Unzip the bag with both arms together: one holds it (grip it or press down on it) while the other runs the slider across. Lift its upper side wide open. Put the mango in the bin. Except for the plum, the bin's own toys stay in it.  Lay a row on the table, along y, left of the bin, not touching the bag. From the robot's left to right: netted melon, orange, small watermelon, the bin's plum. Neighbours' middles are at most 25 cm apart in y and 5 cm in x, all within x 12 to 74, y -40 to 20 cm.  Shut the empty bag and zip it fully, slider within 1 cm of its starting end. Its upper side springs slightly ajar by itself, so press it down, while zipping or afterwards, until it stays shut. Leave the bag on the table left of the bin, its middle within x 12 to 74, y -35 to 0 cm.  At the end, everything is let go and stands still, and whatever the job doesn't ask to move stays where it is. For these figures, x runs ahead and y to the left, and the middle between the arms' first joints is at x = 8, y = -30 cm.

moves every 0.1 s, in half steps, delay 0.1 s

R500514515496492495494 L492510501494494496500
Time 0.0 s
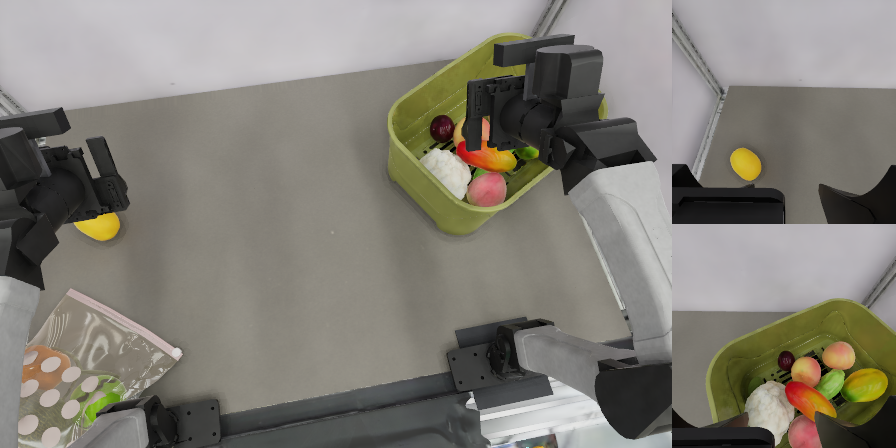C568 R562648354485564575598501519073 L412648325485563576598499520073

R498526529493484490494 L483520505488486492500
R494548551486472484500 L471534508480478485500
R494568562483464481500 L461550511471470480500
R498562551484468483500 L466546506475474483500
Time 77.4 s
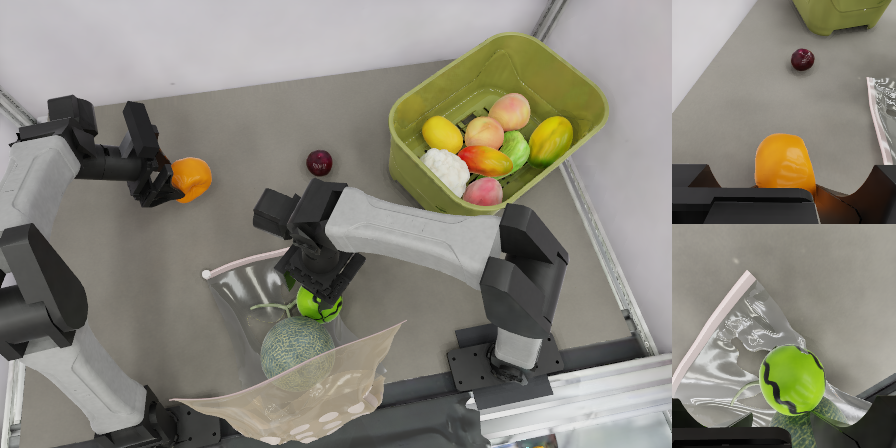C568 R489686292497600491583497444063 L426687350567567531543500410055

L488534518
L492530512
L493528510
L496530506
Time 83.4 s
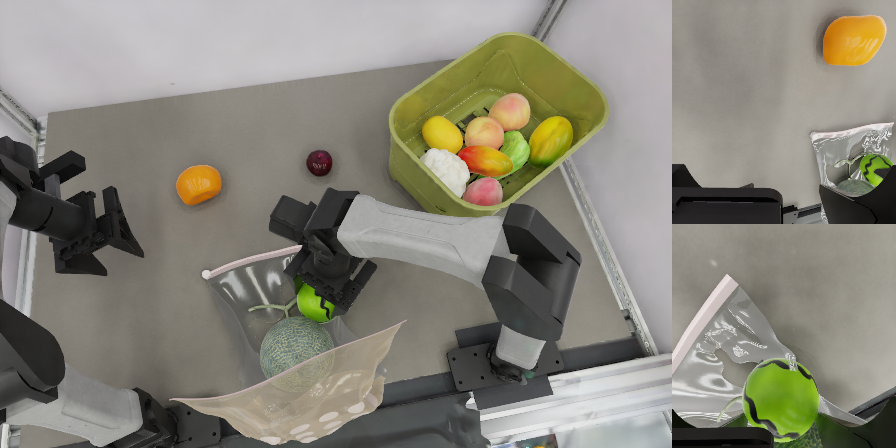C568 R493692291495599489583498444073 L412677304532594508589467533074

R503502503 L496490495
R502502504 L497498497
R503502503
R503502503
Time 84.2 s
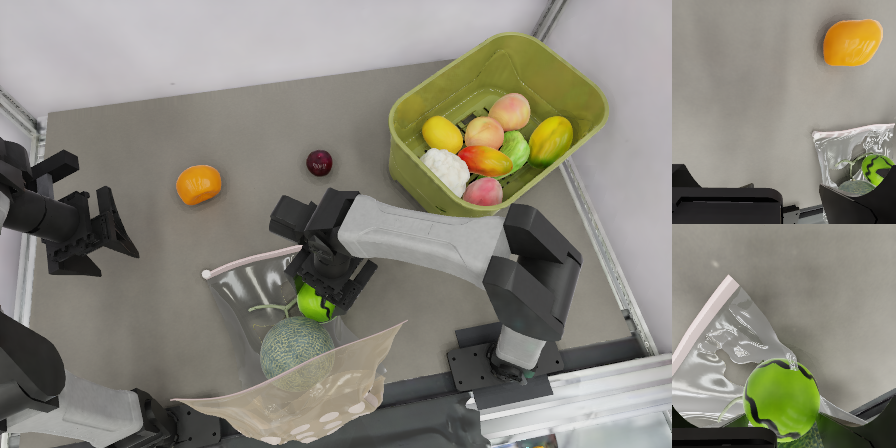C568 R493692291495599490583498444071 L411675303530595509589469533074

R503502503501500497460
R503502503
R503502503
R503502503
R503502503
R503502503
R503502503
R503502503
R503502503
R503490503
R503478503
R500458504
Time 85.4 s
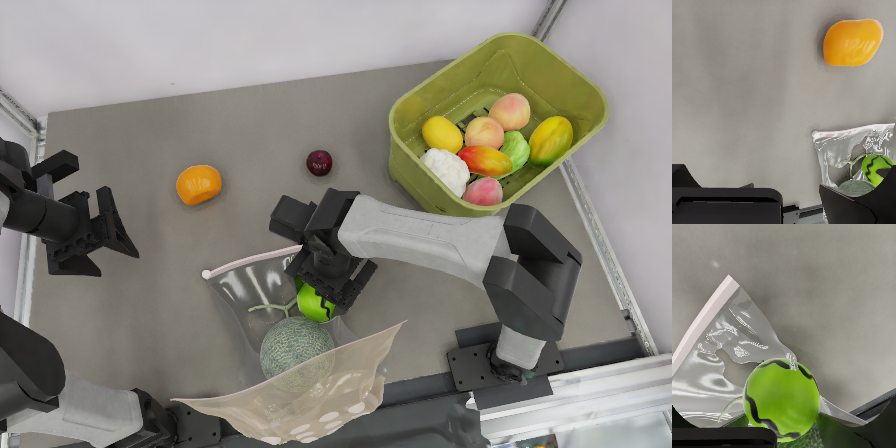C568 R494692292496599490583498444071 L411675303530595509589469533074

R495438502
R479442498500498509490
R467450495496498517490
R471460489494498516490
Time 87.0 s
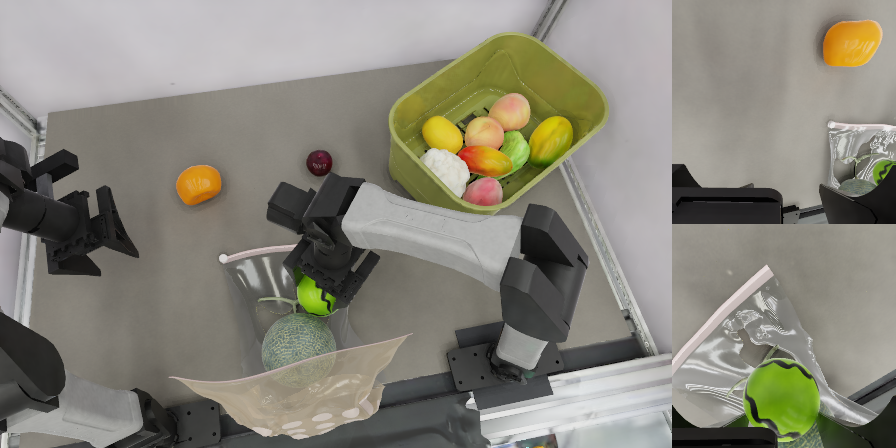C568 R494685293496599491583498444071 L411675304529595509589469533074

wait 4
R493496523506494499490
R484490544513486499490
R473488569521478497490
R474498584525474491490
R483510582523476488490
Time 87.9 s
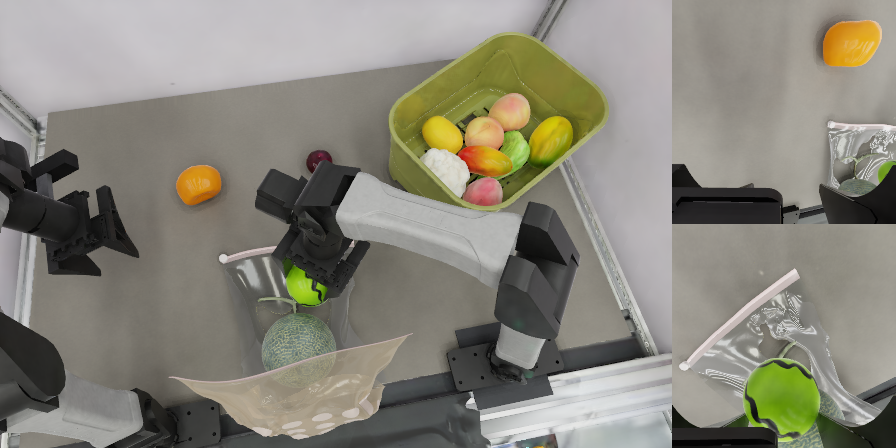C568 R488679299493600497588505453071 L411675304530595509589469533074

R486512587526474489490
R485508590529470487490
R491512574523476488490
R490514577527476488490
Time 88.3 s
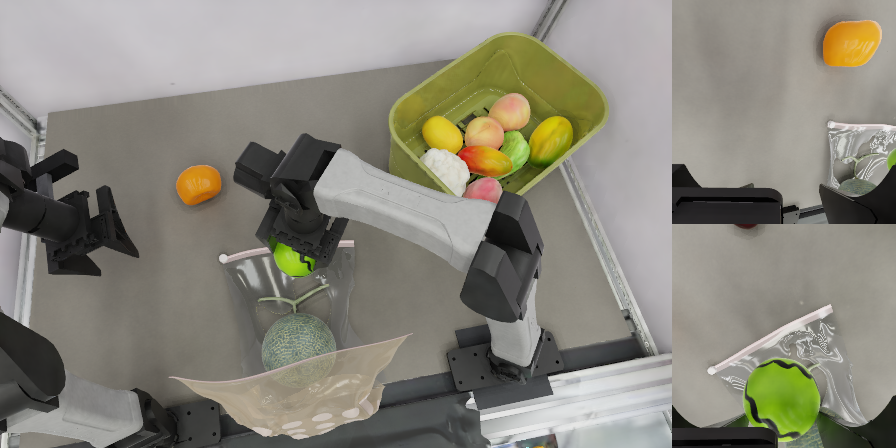C568 R483676310493599509594510466071 L411675304530595509589469533074

R489518579531474486490
R482520584537470486490
R484522583539470485490
R482524584541470484490
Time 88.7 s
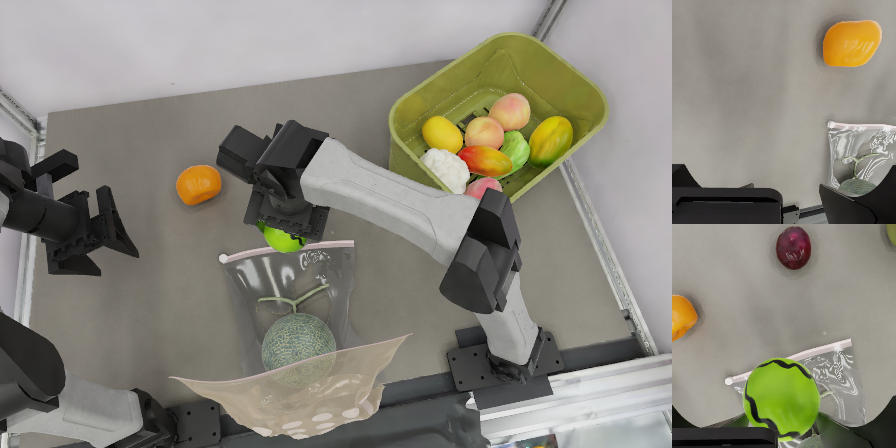C568 R479675318492597522597513480071 L411675304530595509589469533074

R482524582543470483490
R476526585545472482490
R475528587546474480490
R473532593543478479490
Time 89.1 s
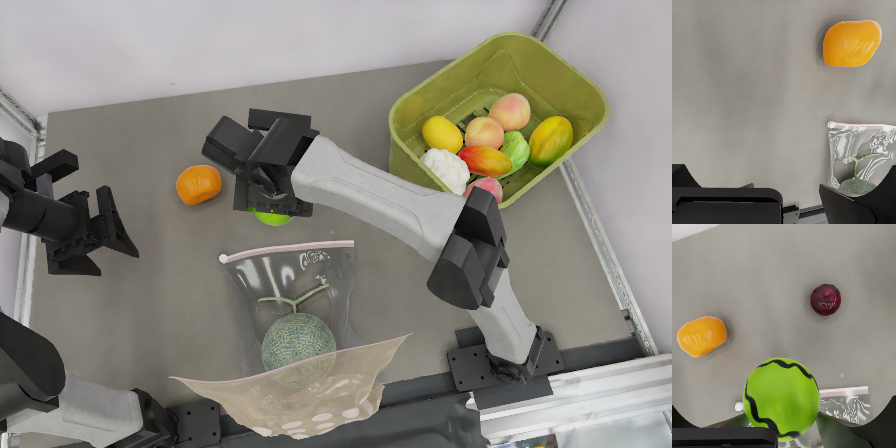C568 R474675330488590542599514497071 L411675304530595509589469533074

R470534592543480479490
R479532572533484481490
R481536572531488480490
R476536579532488479490
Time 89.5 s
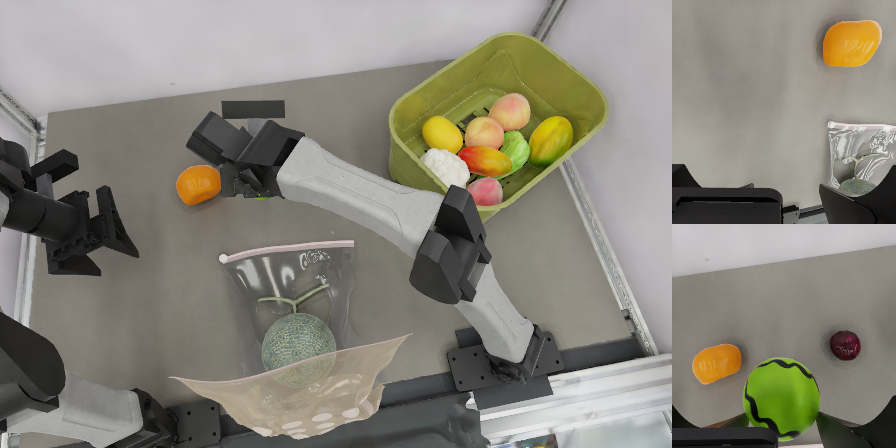C568 R467676343486579559599509512071 L411675304530595509589469533074

R475538577530490483490
R487554565524494481490
R495562553519496483490
R496562545515498485490
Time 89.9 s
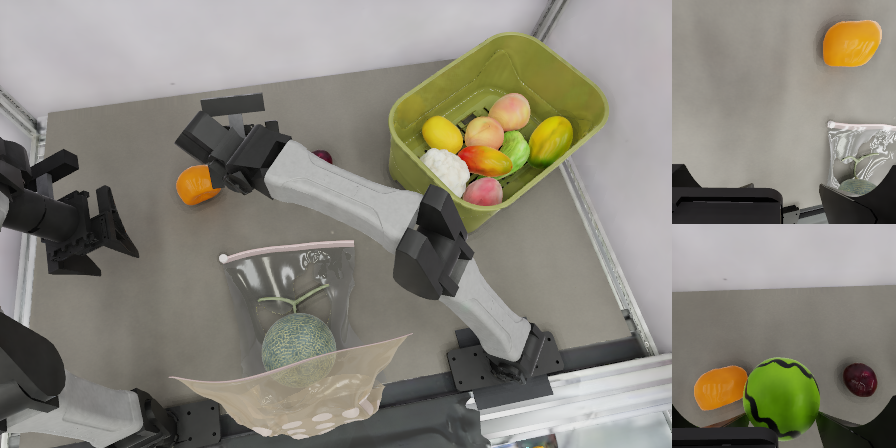C568 R460678352482570569598506519071 L411675304530595509589469533074

R506560534508500483490
R515572524504502483490
R516572521501504487490
R519570518499504487490
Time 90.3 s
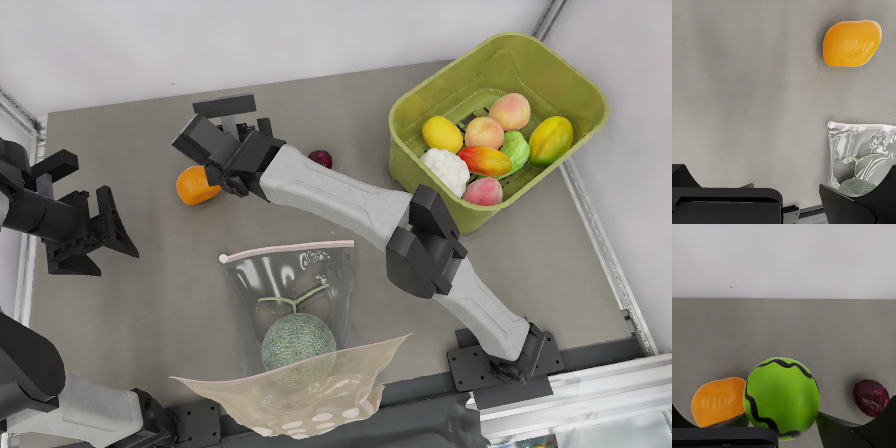C568 R458680355481566572598504522071 L411675304530595509589469533074

R524574516498504486490
R524576516498506486490
R526576515495506485490
R524574516496506486490
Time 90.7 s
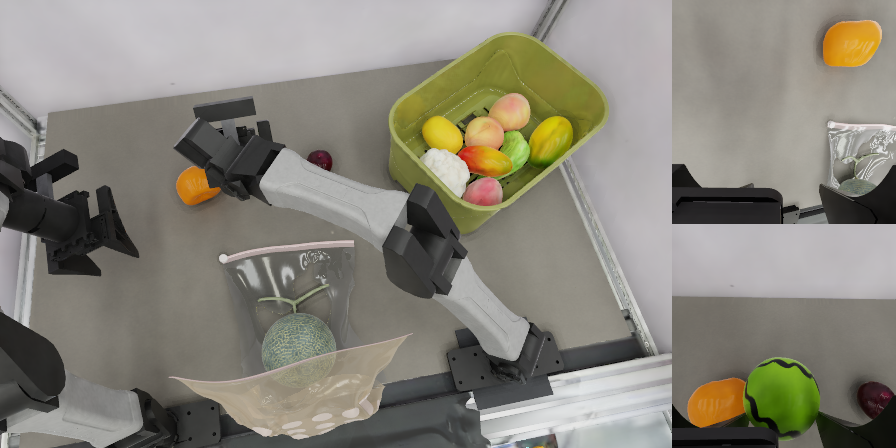C568 R458683356481566572597504522071 L411675304530595509589469533074

R522570516496506486490
R525568513496506486490
R525566513496506486490
R525562513496506486490
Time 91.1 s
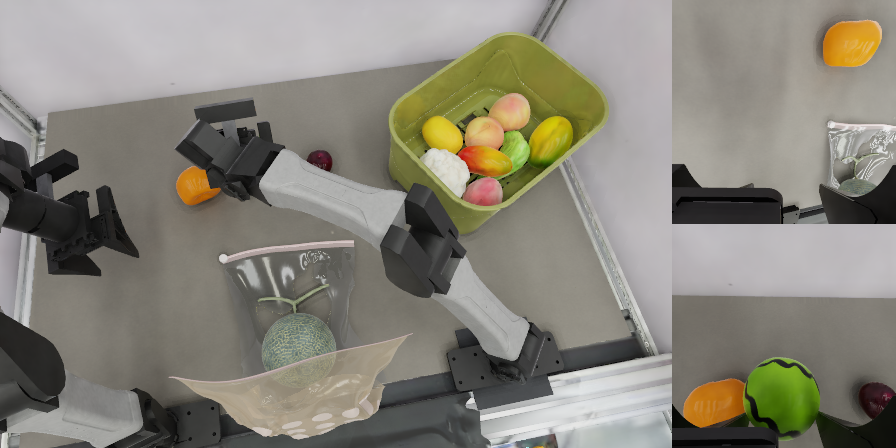C568 R458684356481566572597503522071 L411675304530595509589469533074

R523558512496506486490
R524560514496506486490
R520552511497504488490
R516532506499502492490
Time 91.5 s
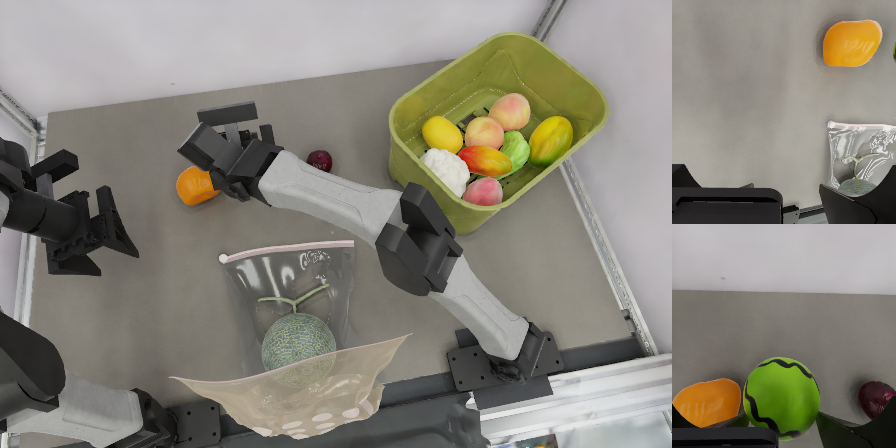C568 R460690357486568572598499520071 L411675304530595509589469533074

R505510502
R498494501
R497494499
R497494499
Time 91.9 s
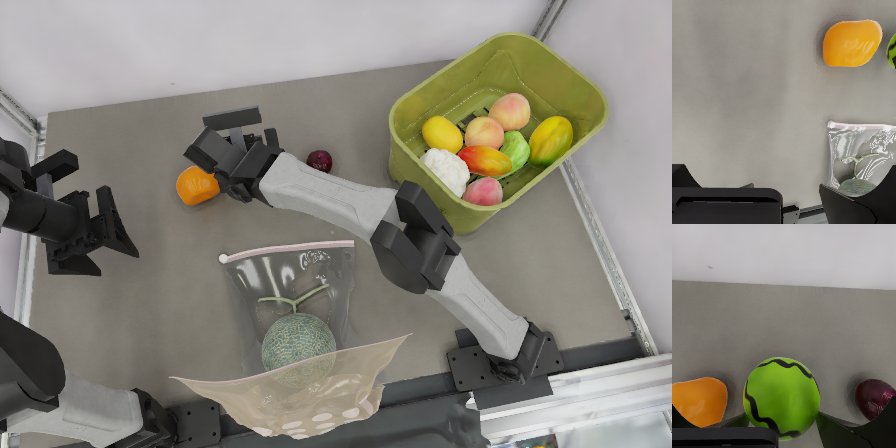C568 R461692358487568572598497520071 L411675304530595509589469533074

R497496497
R497494497
R499496498
R498496496
R498496496
R499494498
R499494498
R497494499
R499494498
R497494499
R500494500
R500494500
R500494500
R499494498
R500494500
R500494500
R500494500
R497494499
R500494500
R500494500
R500494500
R497496499
R500494500
R500494500
R500496500
R500496500
hold
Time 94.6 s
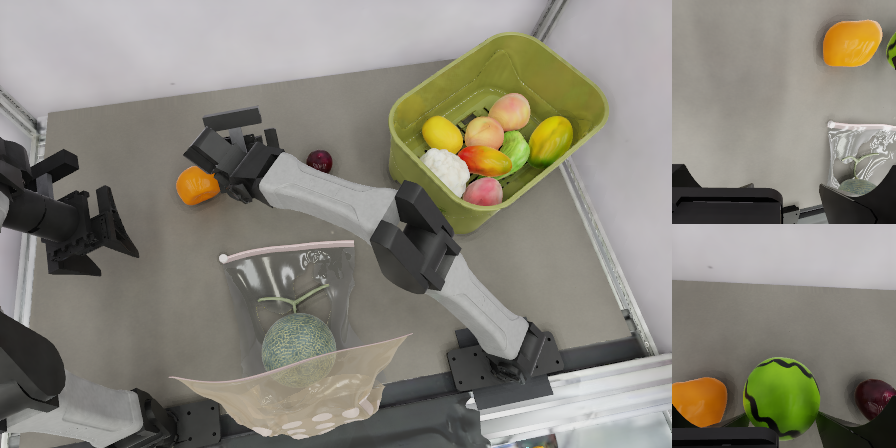C568 R461692358487568572598497520070 L411675304530595509589469533074

hold
hold
hold
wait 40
R500500500500500500514
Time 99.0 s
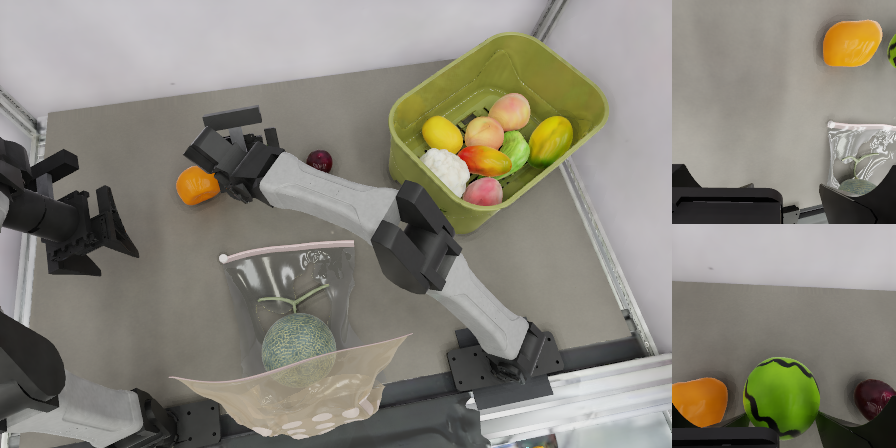C568 R461692358487568572598498520070 L411675304530595509589469533074

hold
hold
hold
hold
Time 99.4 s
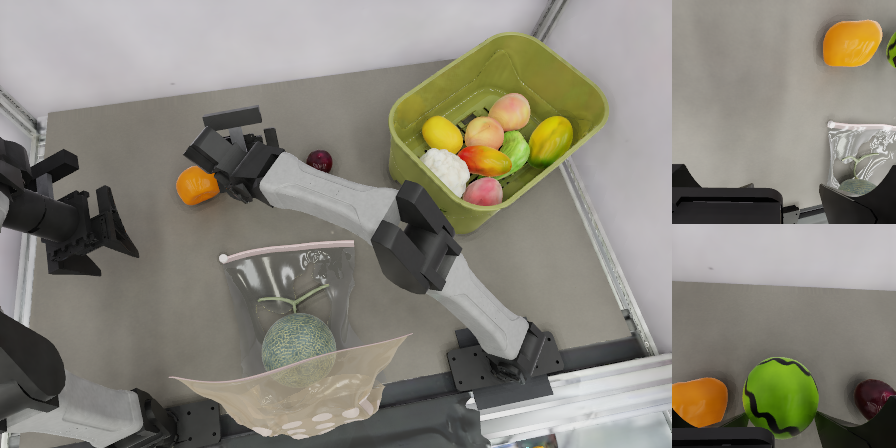C568 R461692358487568572598498520073 L411675304530595509589469533074

hold
hold
R499494494
R501490488
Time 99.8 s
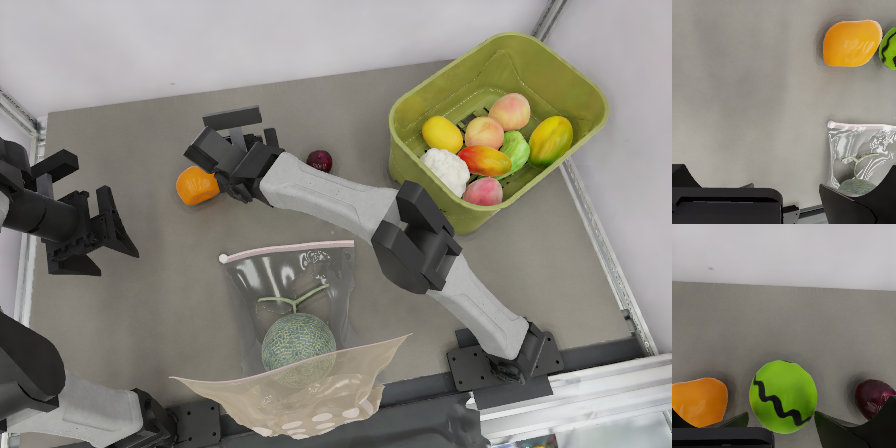C568 R461692358487568572598498520073 L411675304530595509589469533074

R502490490
R504490494
R502490495
R502492495
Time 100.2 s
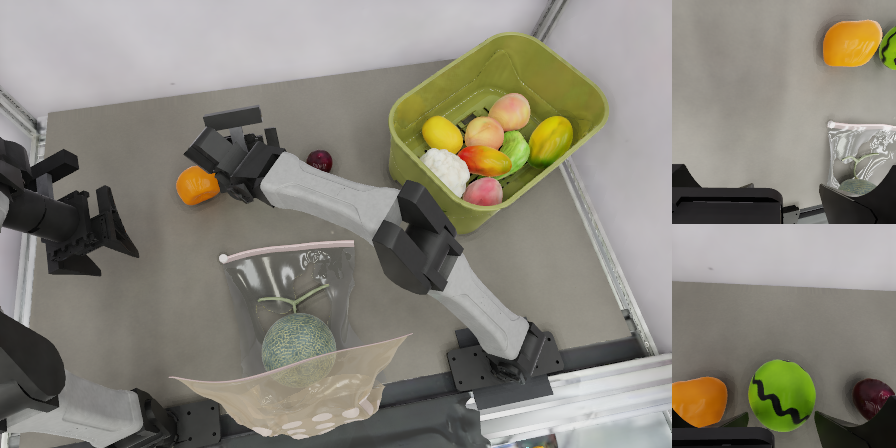C568 R462691358487568572598498520073 L411675304530595509589469533074

R500494496
R500494496
R501494497
R499494498
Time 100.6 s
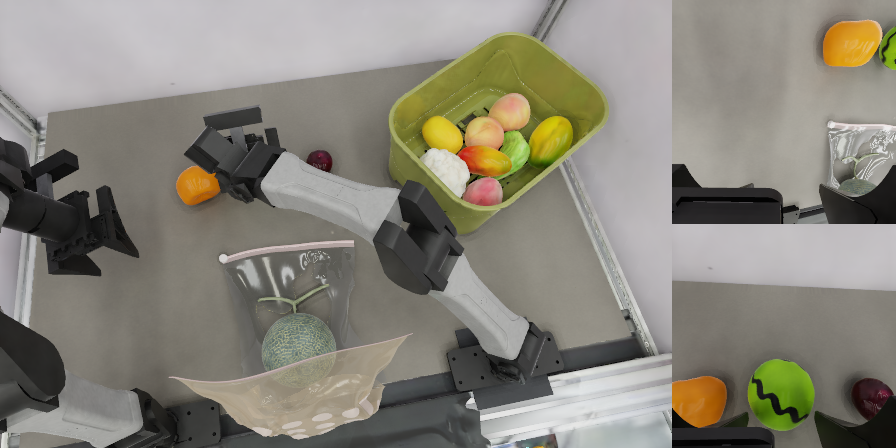C568 R462691357487569572598497520073 L411675304530595509589469533074

R499496498
hold
hold
hold
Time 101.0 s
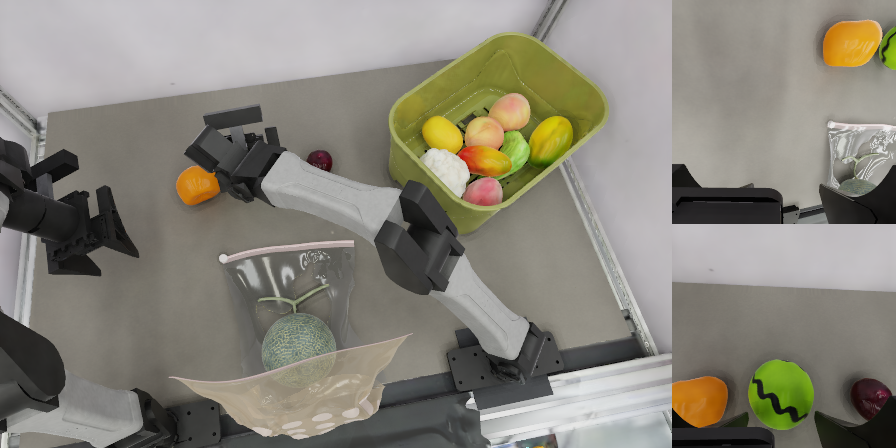C568 R462691357487568572598498520073 L411675304530595509589469533074

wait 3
R503488488 L500500500500500500460
R507476475500502500500 L500500500500500500460
R506448464501500502500 L500500500500500500470
R504426463503496503500 L500500500500500500492
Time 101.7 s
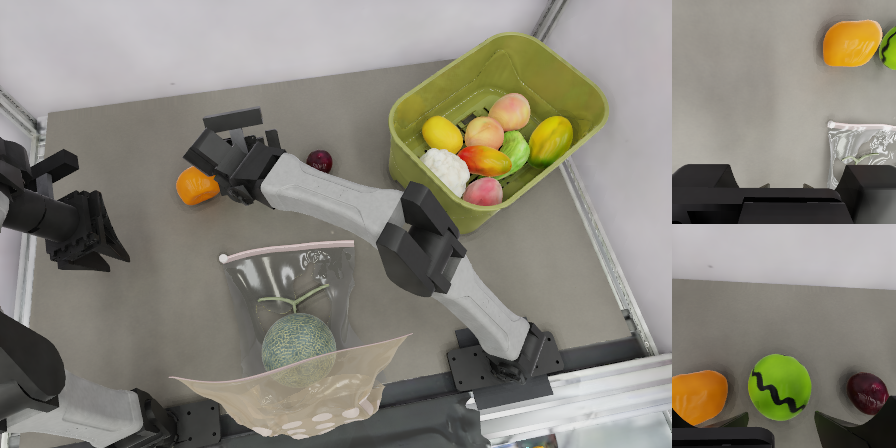C568 R463689354488569571598496520073 L411675304530595509589469533030

R501426471506496504500 L500502500500500500507
R500422480512488501500
R501424487514480498500
R503424488516474493500
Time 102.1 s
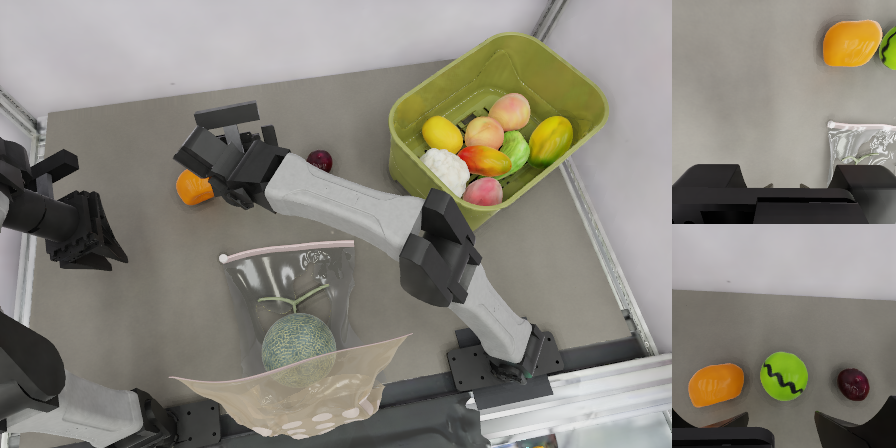C568 R463676349483566573597499523073 L411675304530595509589469533030

R504420489519470489500
R502418490520466487500
R502426490520466485500
R500428491520464485500
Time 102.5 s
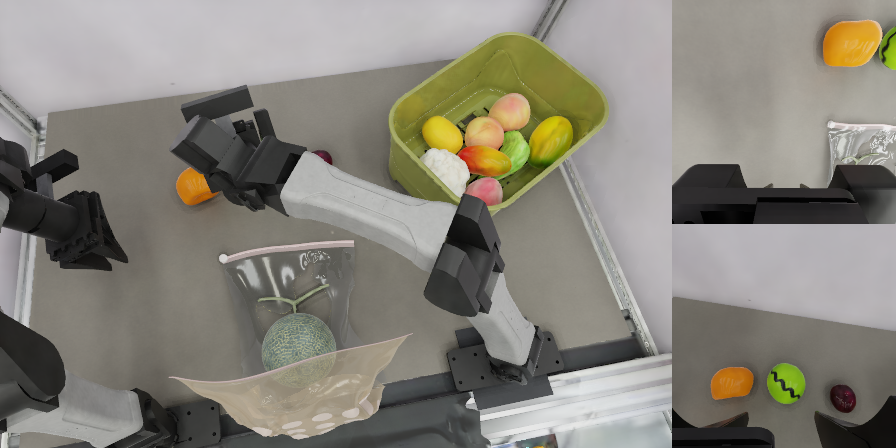C568 R463659347473558577593494537073 L411675304530595509589469533030

R500428489520464485500
R497434488518464486500
R494430485518462486500
R491424484519460487500
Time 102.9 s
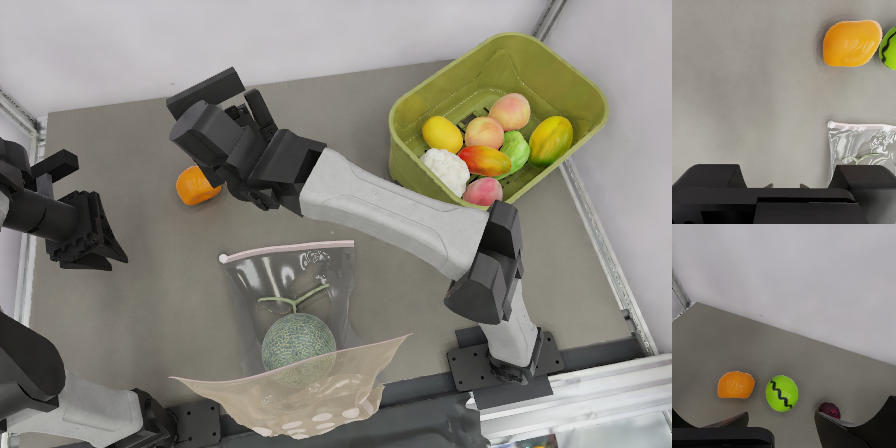C568 R464648345466553578587487548073 L411675304530595509589469533030

R487422486519460489500
R485410487520460491500
R485396485522458495500
R488398483522460495500
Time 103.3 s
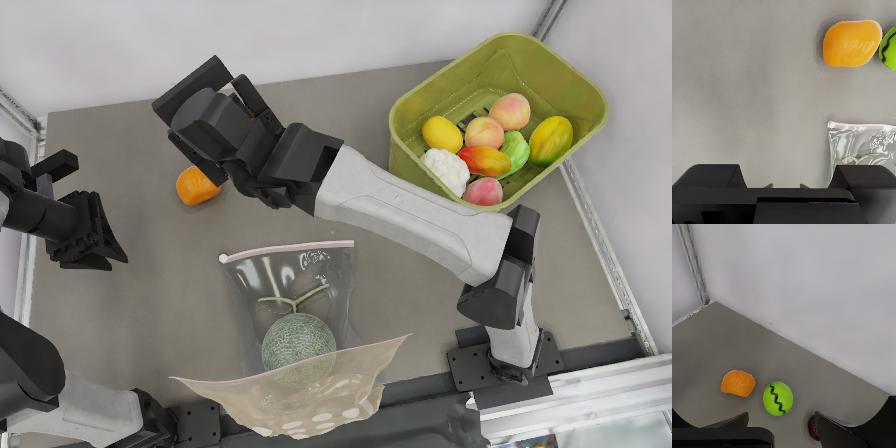C568 R464638343456549575577478560073 L411675304530595509589469533030

R490398478524458494500
R491400474525458493500
R489414474524460494500
R492414466524460494500 L522504495496502502500
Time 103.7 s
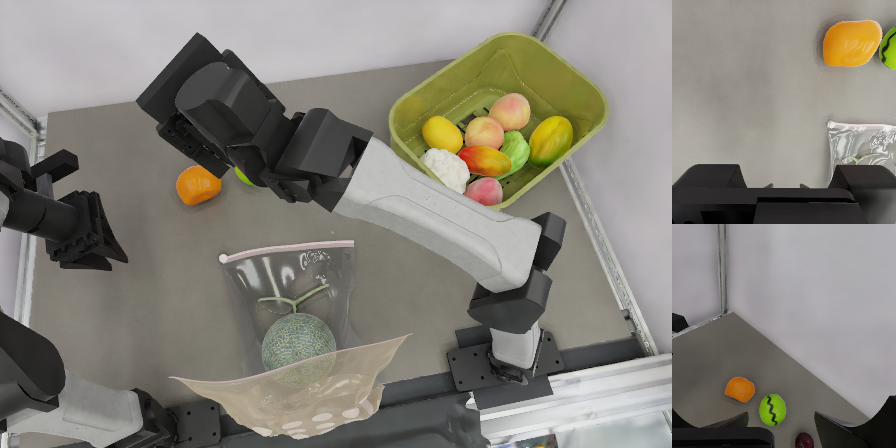C568 R464622340443542571564469570073 L411675304530595509589469533030

R494412461525458493500 L544506491493504503500
R493422464524462496500 L549504492493504505500
R496422460525464498500 L562500492495506509500
R497428458525464498500 L570498491497504512500
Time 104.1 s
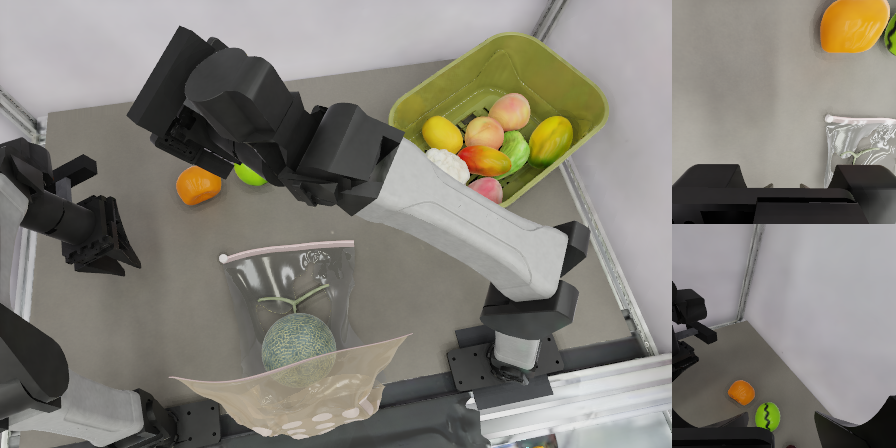C568 R465612334433538565551460576073 L418678302530595502590470532030

R495430454527464497500 L579496487497506512500
R496434447527464497500 L582498488498504514500
R498440442530464498500 L582500488496502515500
R498448442529466496500 L582500488496502515500
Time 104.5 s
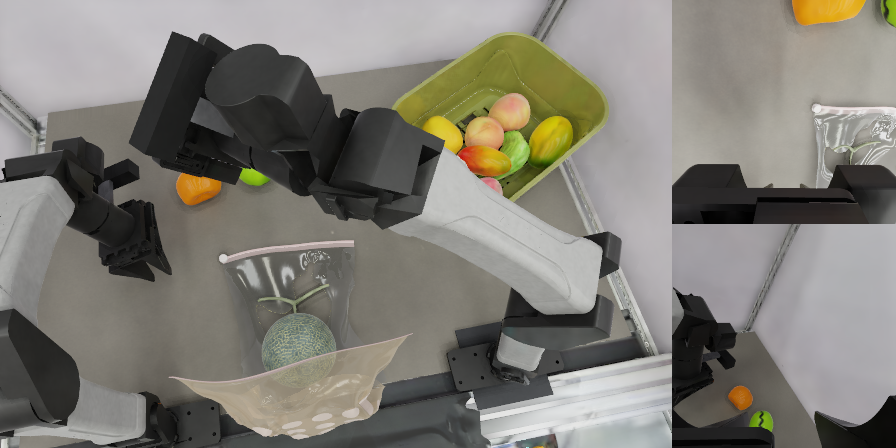C568 R466602328425531559541452578073 L430679299527596497593475528030

R500464436530466493500 L582500488498500516500
R500474435529466492500 L582500488501500517500
R499484433528468490500 L580498489503498516500
R501486432529468492500 L580500489503498516500
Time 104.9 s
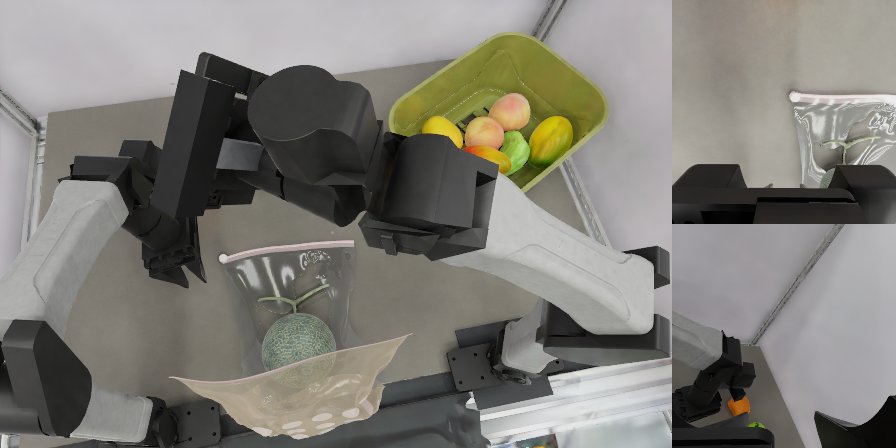C568 R469594317417523550530442576073 L444681297520598491596483524030

R504488430530470493500 L580500489503498516500
R508490429530470493500 L582502488502500514500
R513494431532470493500 L584506492504500514500
R516500432534472492500 L584508498504498514500
